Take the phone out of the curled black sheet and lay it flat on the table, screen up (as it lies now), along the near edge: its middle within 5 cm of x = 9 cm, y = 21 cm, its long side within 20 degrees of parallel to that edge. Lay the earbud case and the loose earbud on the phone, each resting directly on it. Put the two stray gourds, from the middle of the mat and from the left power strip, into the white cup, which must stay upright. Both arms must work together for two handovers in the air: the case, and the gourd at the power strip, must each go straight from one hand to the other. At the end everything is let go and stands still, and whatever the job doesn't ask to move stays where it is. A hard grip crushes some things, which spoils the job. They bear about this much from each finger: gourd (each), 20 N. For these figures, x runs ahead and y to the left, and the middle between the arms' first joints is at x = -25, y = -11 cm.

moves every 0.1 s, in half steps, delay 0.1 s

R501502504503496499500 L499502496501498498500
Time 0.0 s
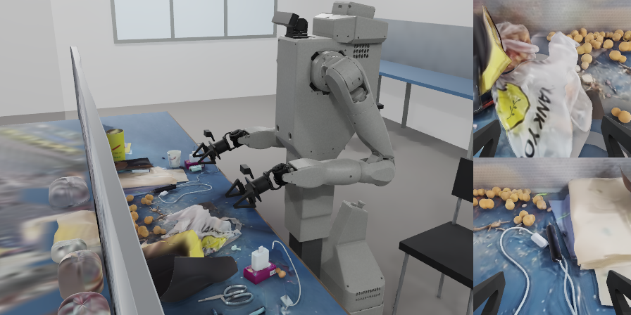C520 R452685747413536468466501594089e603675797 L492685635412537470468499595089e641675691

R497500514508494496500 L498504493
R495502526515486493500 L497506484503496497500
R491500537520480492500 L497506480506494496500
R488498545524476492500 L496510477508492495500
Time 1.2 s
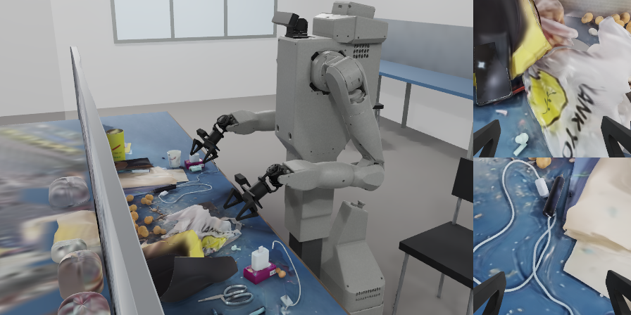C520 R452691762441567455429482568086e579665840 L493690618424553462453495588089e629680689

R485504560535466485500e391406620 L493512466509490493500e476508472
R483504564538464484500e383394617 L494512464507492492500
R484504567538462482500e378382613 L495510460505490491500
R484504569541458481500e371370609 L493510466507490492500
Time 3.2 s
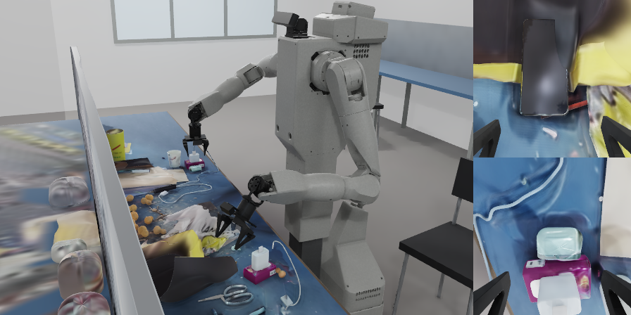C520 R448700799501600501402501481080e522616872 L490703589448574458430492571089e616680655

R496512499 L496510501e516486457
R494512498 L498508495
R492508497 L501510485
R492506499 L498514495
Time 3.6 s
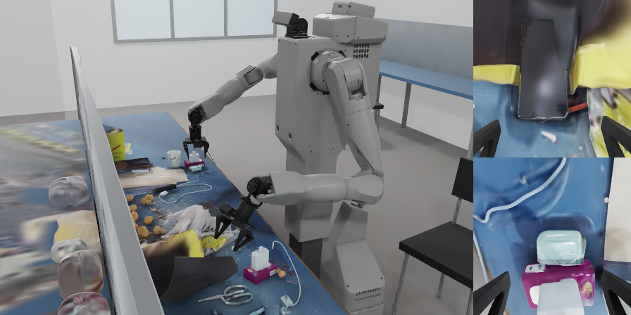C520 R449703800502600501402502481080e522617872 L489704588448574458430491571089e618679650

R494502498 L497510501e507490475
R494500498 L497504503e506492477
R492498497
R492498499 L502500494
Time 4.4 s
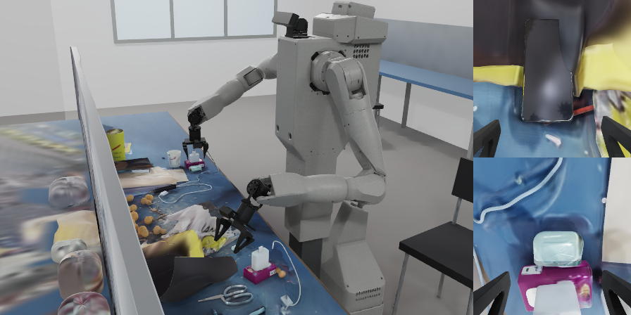C520 R448704799501600501402501480080e522619871 L489705587448574458430492571089e619678647

hold
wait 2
R500506500 L499504497
R498512499 L499510497
R498524499 L496524494
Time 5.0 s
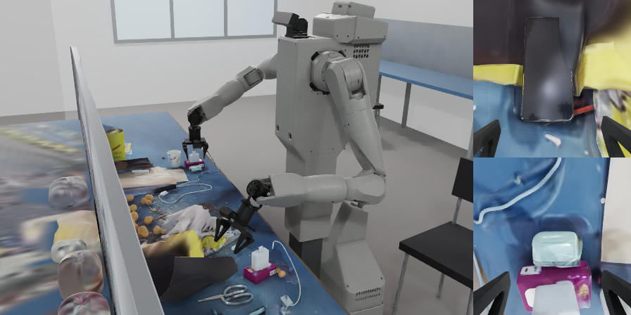C520 R448705799501600501402501480080e522619871 L489706587448574457430492571089e619677646

R499534497 L495534492e506486466
R499536496 L493536489498502499500e506484460
R499530496499502497500 L495526483
R499524496 L495518479
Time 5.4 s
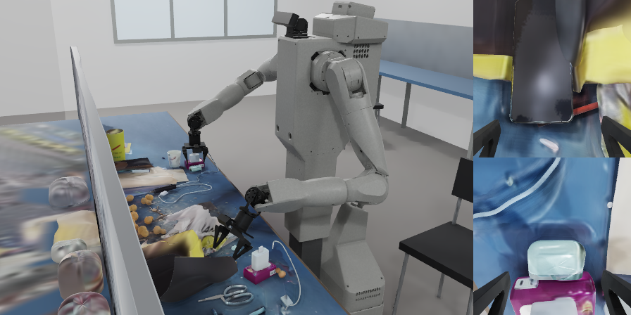C520 R448711799501600501402501480080e523623869 L488713587448575458431492572089e620676642

R498514499 L495510492
R498512499 L496510494e500492481
R500512500 L494512498e501492479
R500514500 L496514492
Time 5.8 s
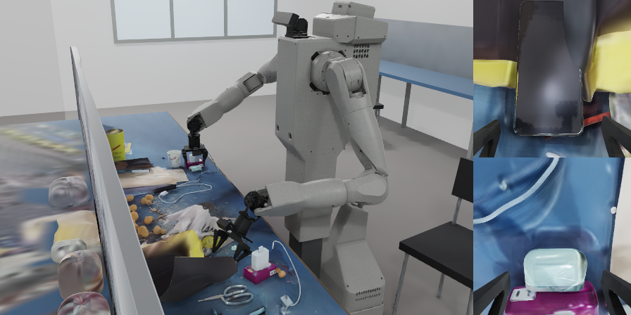C520 R447714799501600501402502481080e523626868 L487716586448574458431492571089e619675640

R503516499 L495510490
R501512498 L496506494
R500510500 L495504496
R500510500 L495506496
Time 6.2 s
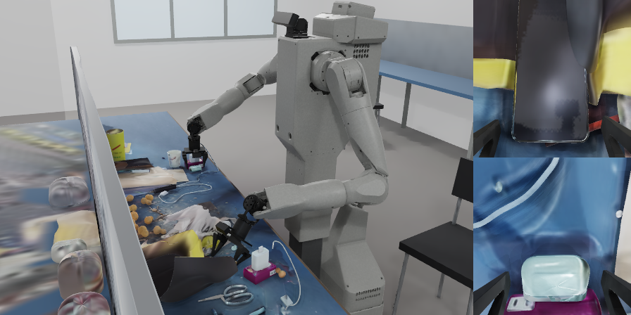C520 R447716798502600501402502481080e523628867 L486718584448574457430492571089e618675639

R499508502 L496504499e500494487
R502504501 Le502494488
L499498497
hold
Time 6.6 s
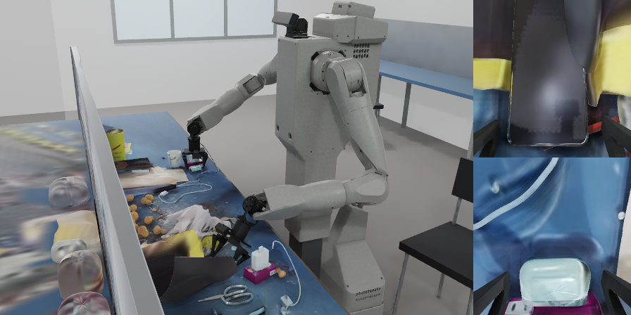C520 R447717799501600501402502481080e523628867 L485719585448574458431492572089e618674637

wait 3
R500504500 L500498494
R500508500 L499498491498502499500
R500506500500502500467 L500500494498502499461
R502504501500502500467 L499500496500500500461
R503502499500500500480 L500502500500500500476
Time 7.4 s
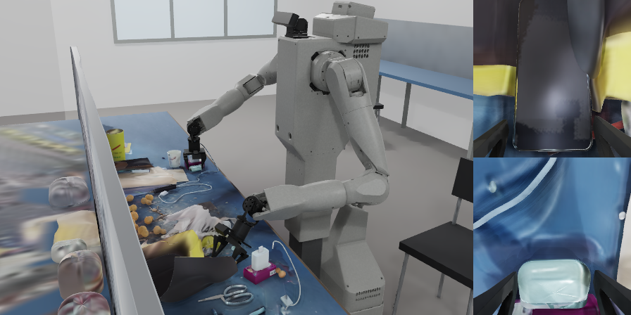C520 R447718799501600501402501481063e523629866 L485718583448574457431493572071e618674636

R502502501500500500486 L499502502500500500483
R500500500500500500486 L500502500500500500483
R503500499500500500486 L500502500500500500483
R501486496 L502494501504500495490
R501476496 L505486504507502492490
R505450485495500502490 L510472514513504488490
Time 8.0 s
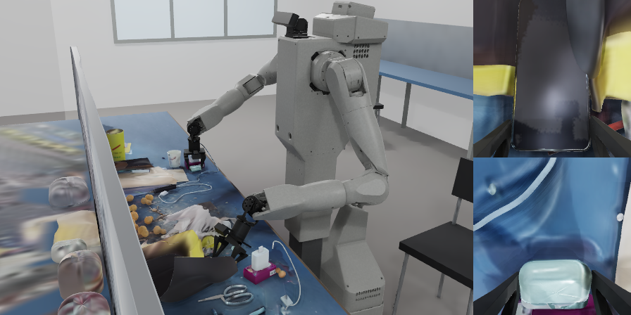C520 R447717798501600500402501481061e523628867 L486718583449575459431493572068e618673636

R510432478492498504490 L517460519513502488490e501492485
R515430469490496505490 L521454525509500493490e514490484
R520440463486494503490 L523450525
R521462471489496500490 L521462518500502500490
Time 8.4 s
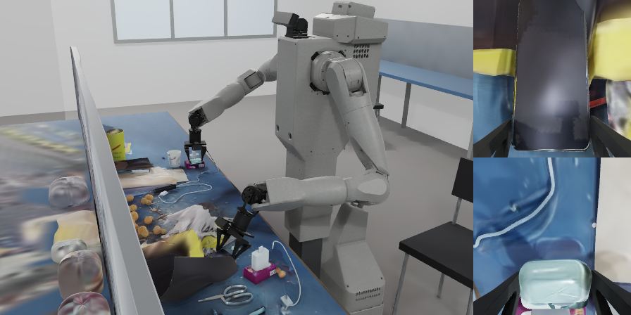C520 R448704792498600493402497480061e523622870 L489712588455582466431492572068e619672634

R524466468487496502490 L528472523501506498490e538480478
R524458458482494504490 L530472528500508500490e549468465
R522470470489494502490 L521470512497506501490
R524486470489494502490 L523478506496516501490
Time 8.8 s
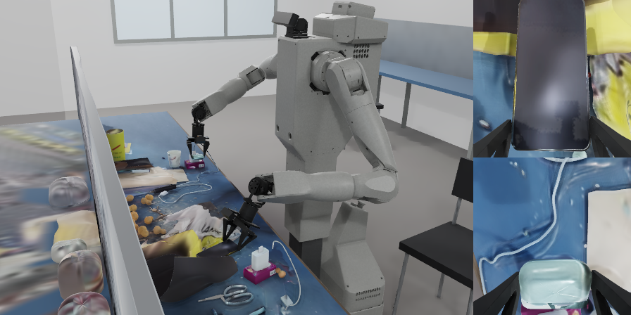C520 R452696784497598482403493478061e525618872 L495707593454583469434492575068e626669630

R523490459483496505490 L525482513497526501490e555434424
R532492446478494503490 L532486516496536501490e565402396
R535498445478492503490 L537488505494540500490e563384385
R531502445478492503490 L536484507493548502490e558368381
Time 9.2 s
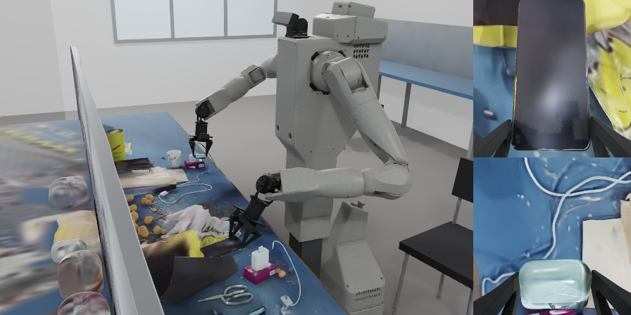C520 R455693776493595471404486476061e527618874 L499706596450583476446492583068e634660621

R533500444478494503490 L540484512493552502490e552356380
R529498443477494504490 L544486518496556501490e544346384
R531496443479494505490 L548488521496560501490e535338387
R529496443477494504490 L547486523494564500490e524334392
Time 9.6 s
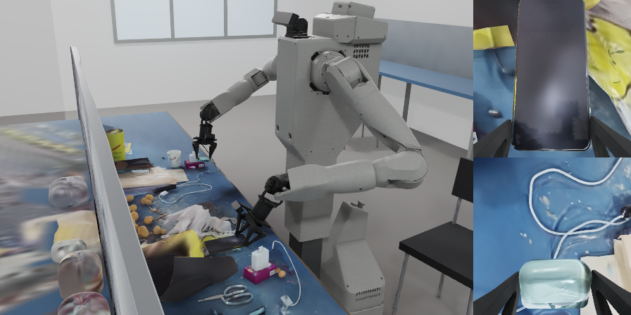C520 R460693765492590456406479474061e531623873 L503704598444582486464492593068e641644607

R529496443477494504490 L550486527494566500490e515334401
R529496444477494504490 L551488529494568498490e506338408
R529496443477494504490 L553488530496570499490e496342418
R529496443477494504490e528546480 L551490529496568499490e487350425
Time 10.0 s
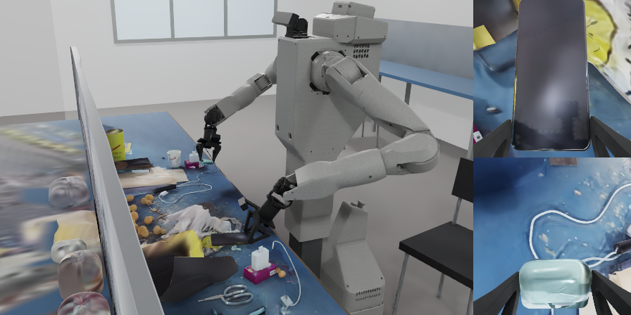C520 R465692754490581442408471474061e536629871 L509703601442581499490494599068e643625595

R529496443477494504490 L549492528496568499490e477360434
R529496443477494504490 L547502528496566499490e471380445
R527494442477494504490 L546510525496562499490e469404457
R527494444477494504490 L542518519496554499490e467432469
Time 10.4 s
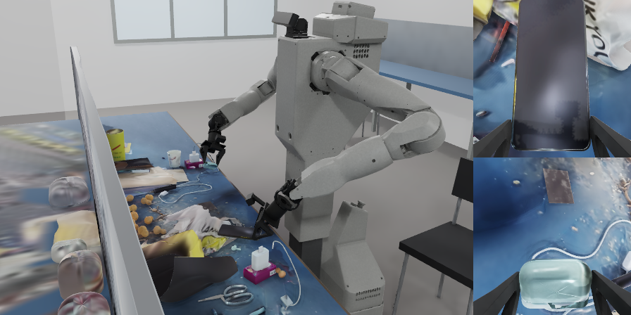C520 R470691743490571430410464476061e541637867 L515702605444581519527495596068e641607586

R525492443477494504490 L532520512496542499490
R525494443479494505490 L520516509497536501490
R525494443477494504490 L513510511497538503490
R520492444476494506490 L506504506498538506490
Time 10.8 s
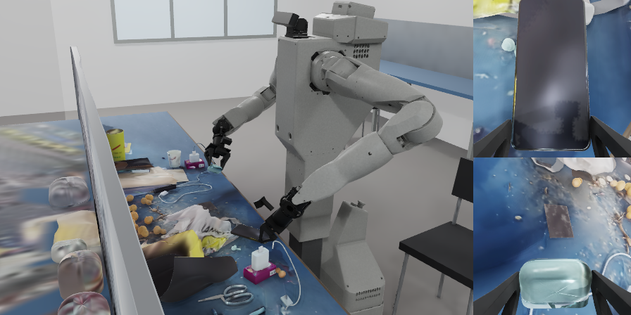C520 R477691732492559420412458477060e545645863 L524708609455583534556496583068e637599582

R520494445478494507490 L500500506500538506490
R522494446479494505490 L504506508500536506490
R522492444477496504490 L507510511498536506490
R520492445476496506490 L512510515501536504490
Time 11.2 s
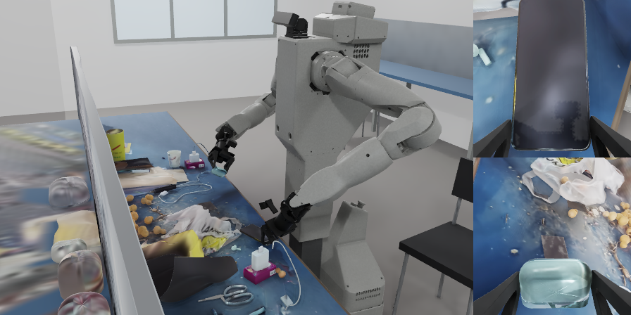C520 R481690721494546411415451481060e549652857 L528711610466583544577498563068e637604583

R522492444477494504490 L510508514501536504490
R522492444477494504490 L505512510501532504490
R518490445476496506490 L504516508499526504490
R518492449479496505490 L497518508501514503490
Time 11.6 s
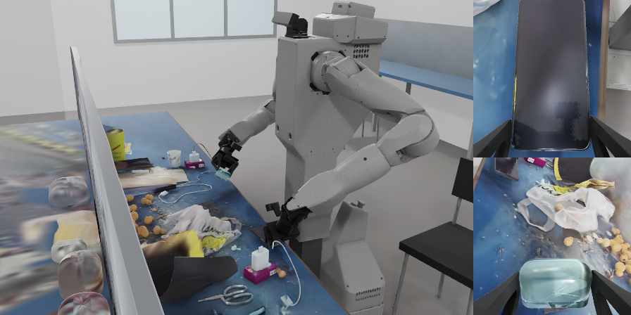C520 R486689711496531405418445486060e552659850 L533715612477583551591499542068e637610585

R516494457482496504490 L494518506503506503490
R510494465486496503490 L492516505503504503490
R503496480493498502490 L494508504
R502494484493500502490 L494500506
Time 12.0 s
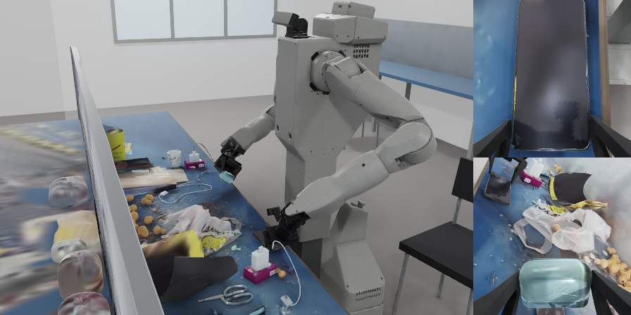C520 R490688703498520402419442489060e555664844 L533719613480583552593500537068e637616587

R504494482490498503490 L497502503
R507498481493498502490 L499502504
R506498483493498502490 L499502504
R504494484493500502490 L499502504
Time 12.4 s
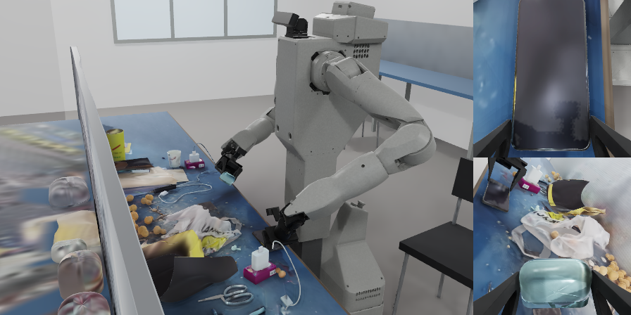C520 R491688700499516401420441491060e555666841 L532719613479582553593500537068e637617588

R504496484493500502490 L499504504
R505496485493498502490 L499504502
R503498491
R499498496
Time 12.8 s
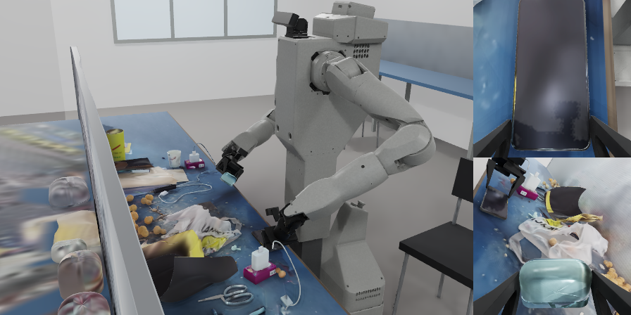C520 R492687697500512401421440493060e556668839 L532719613479582553593500537068e637618588

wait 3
R498496499
hold
L502502501500500500519
L502500501500500500519
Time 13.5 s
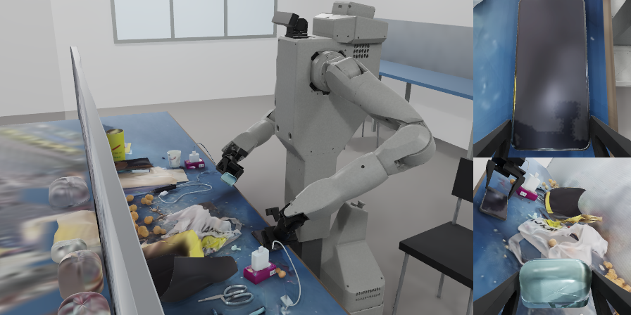C520 R492687697500511401421439493060e556668838 L532719613479582553593501537069e637618588

L499488502500500500515
L497474501
R501500496 L498458510507498498500
R503498491497500501490 L493446512514494497500
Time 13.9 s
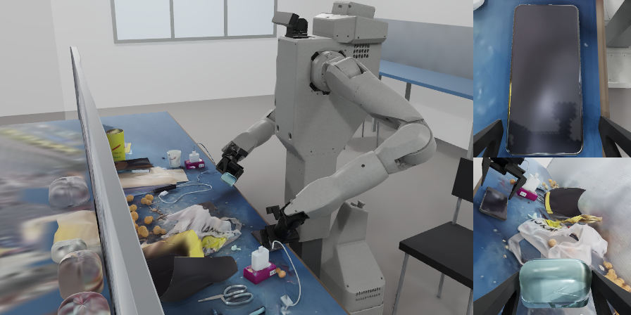C520 R492687697500511401421439493060e556668838 L532717615479581555593499537084e637617588

R505498485493498502490 L487450523523492496500
R509498482493498502490 L489462536530490494500
R510500478493498502490 L482468543534486493495
R511498476490498503490 L483472547536486494495
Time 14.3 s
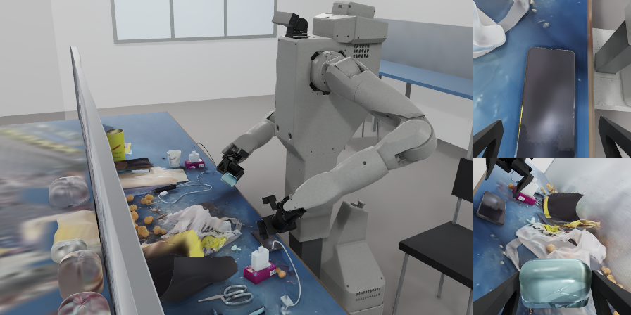C520 R493687694501507400422438495060e556670835 L529707620478571567590489542084e636615587

R515498471489496502490 L480472544538486495494
R514500467487496502490 L478468543538486495500
R515498463486496503490 L476468542536486496500
R515496463486498503490 L478468543536488496500
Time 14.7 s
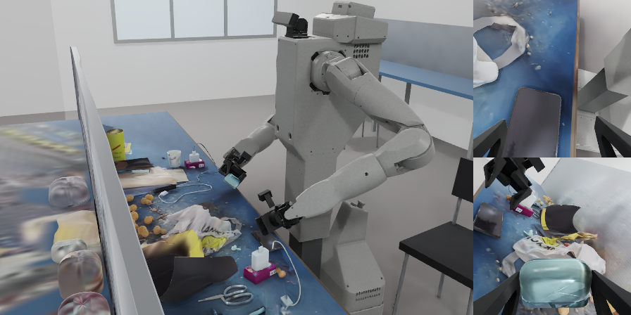C520 R496686688503498400423436499060e557673830 L527701630474552581585472545077e637622590

R515496463484496503490 L479468541536488494500
R515498463484496503490 L479470541536486494500
R514500462486496503490 L480468544538486495493
R515496463487496502490 L482468544538486495493
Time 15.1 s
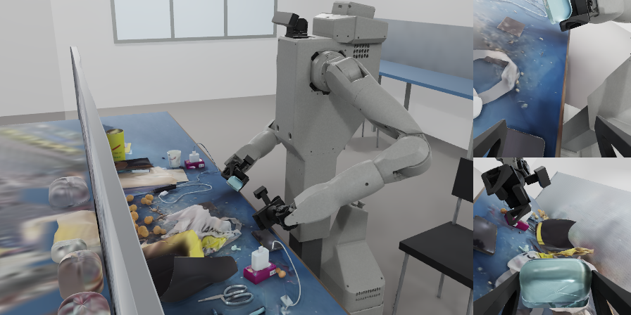C520 R499686681506488401425434504060e559676822 L523695638468530590579457543076e638630595

R515496463487496502490 L481470542536486494495
R514496462486498503490 L484470545536488494500e512550543
R514496462488498504490e487510470 L484468545538488495500e513550545
R514494461489496502490e480508474 L482468549541486493500
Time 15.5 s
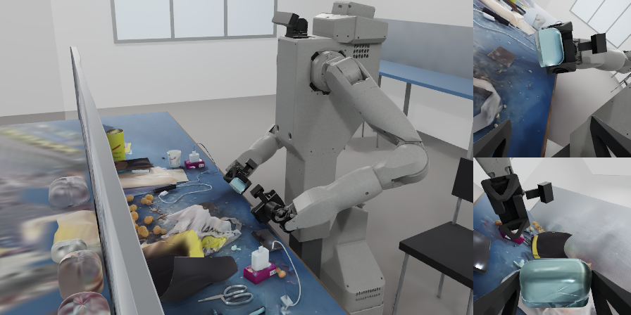C520 R502685674508478403426433509060e559679815 L518688646460508591573443537070e639639602

R510494465493496502490 L478476543532488493500
R495492473 L477484534525492496500
R501494479 L482488519515496499500
R504496484e479498499 L478490509506498500500
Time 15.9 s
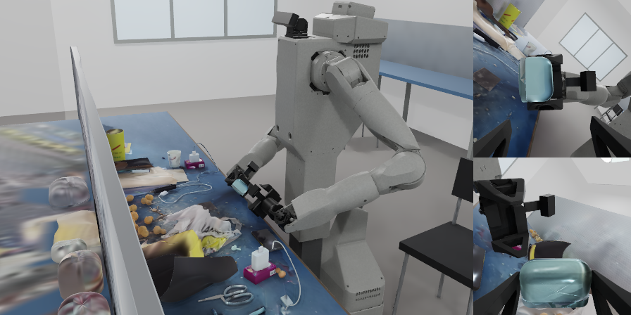C520 R504683668510474404427433511060e557681810 L515684654454490588569433529070e640646609

R502500488e473496505 L475498504
R500500489499498502490 L475496499502498501500
R491500497 L477496500
R498502495 L481498500
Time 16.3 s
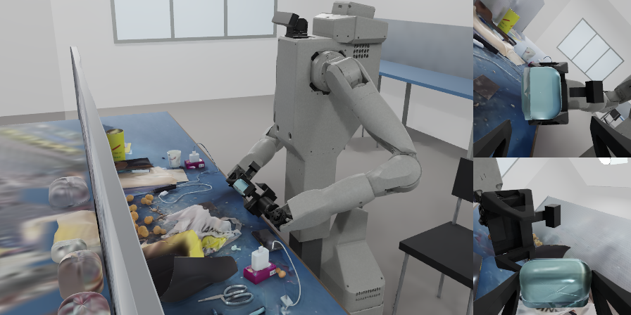C520 R505682664511472404427433511060e554681809 L511683655454488588569433527070e638649610

R502500494e481496506 L484500503
R501500492e476496508 L483500500
R499500491 L484498498
R492502499 L490500498
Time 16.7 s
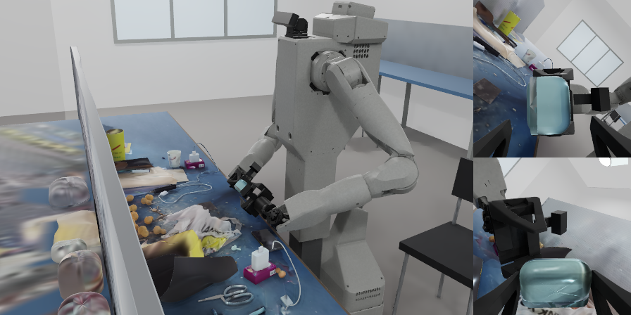C520 R506682663512472405427433511060e552680809 L508683655453488588569432527070e636651611

R497502501 L494500498
R499504502
R499504502
R499504502
R499504502
R499504502
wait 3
L498498506
L497498509501502498500
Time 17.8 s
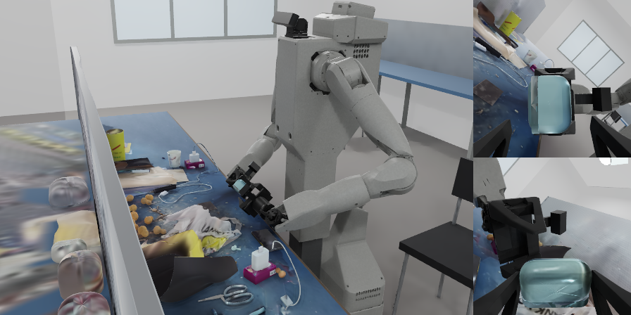C520 R505682663511472405427433511060e551680809 L507683655453488587568432528070e635652611

L491498518501504496500
L488496521
L489494517
L492494516500502500500
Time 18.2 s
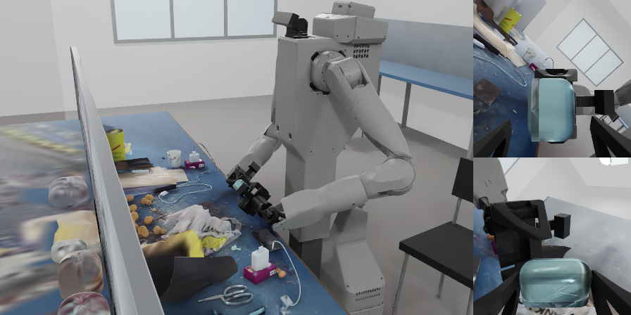C520 R505682663511472405427433511060e551680809 L505683658454489588567431526070e633653612

L493498514
L491496514
L493496512
L495498513
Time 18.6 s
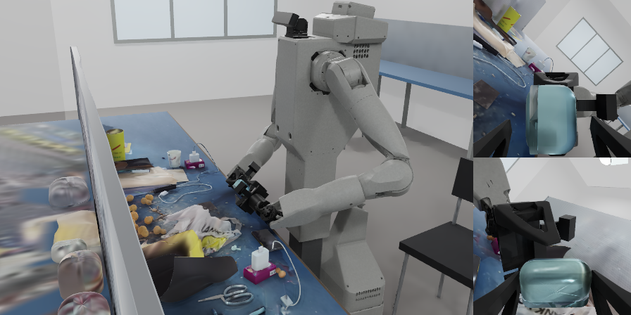C520 R505682663511472405427433511060e551680809 L504683660454489588567431526070e632654612

L495498513
L497498509500500500465
L499496504500500500465
L499498502500500500479
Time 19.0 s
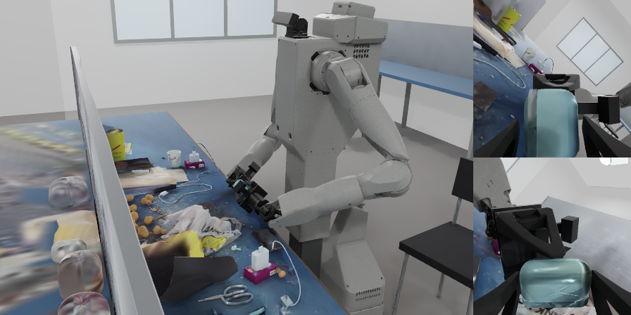C520 R505682663511472405427433511060e551680809 L503683662454489588567431526051e632655613

L501498503500502500488
L500498500500502500488
L500498500500500500488
hold
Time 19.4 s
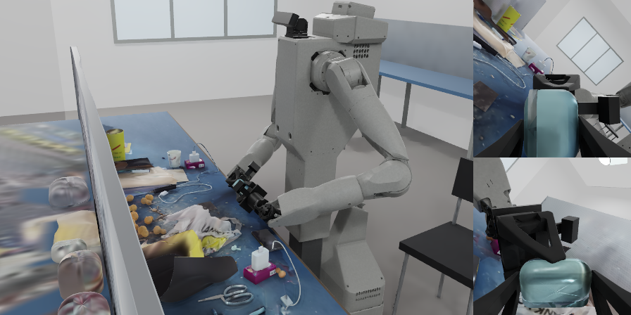C520 R505681663511472405427433511060e551680809 L503683662455490589567431526047e631655613

hold
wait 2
R500500500500500500524
R500500500500500500524
R500502506500500500519
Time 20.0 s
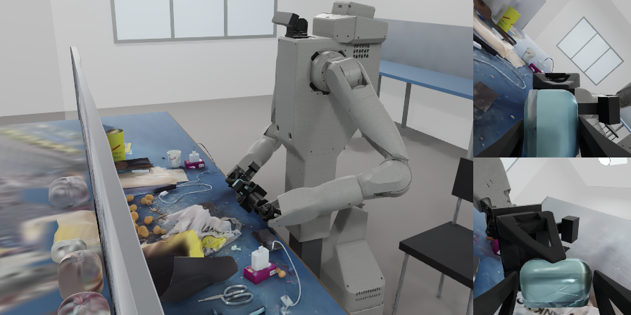C520 R505681663511472405427433512073e551680809 L503682662455490589567431526047e631655613

R499504515
R494510528e481488534 L505504493
R493512538503502499500e477484545 L507504486
R486520538510504495495 L514510478491504501490
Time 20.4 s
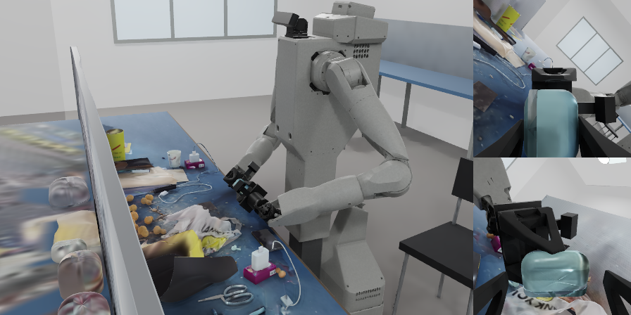C520 R505683666510473404427433511083e550679812 L503683662455490589567430526047e632654613

R474514531513506492495 L518514468482506504490
R471514521518508485493 L519520464471510504490
R470516513521510482500 L519520464466512507490
R469516508525512479494 L519520466463514508490
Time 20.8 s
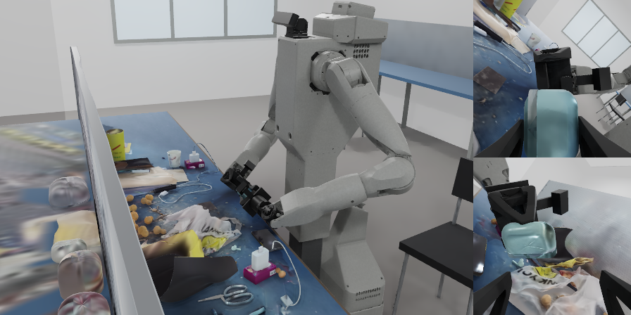C520 R499686671504483402422438508076e547677819 L507687657459502591570436532047e632650608

R466516507526512480500 L518516468463514508490
R466514507526512480494 L517518470463514508490
R466514507526512480500 L517518472463512508490
R466514505526512480493 L517520470461512507490
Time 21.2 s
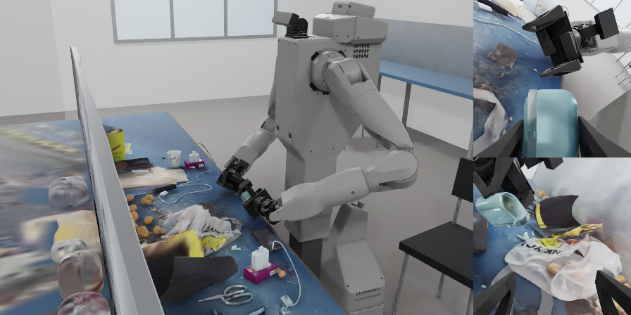C520 R493691672494503400414450504069e546675822 L511691652468524591576450540047e632642600

R464512504525510479495 L519518471464514506490
R463510503525510479494 L519518471464514506490
R458508504526512482500 L517518470463512508490
R463508503526512482494 L519518471463514508490
